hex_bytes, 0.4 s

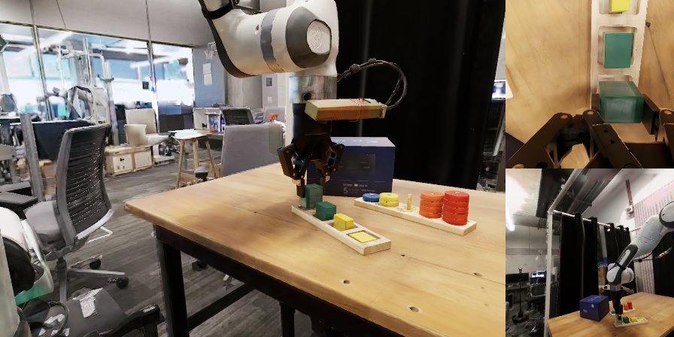R 110 174 601, 0 100 -1, -92 0 -39, 38. Camera 224, -1 21 98, 100 3 0

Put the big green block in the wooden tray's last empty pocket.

806801800800800800FEE
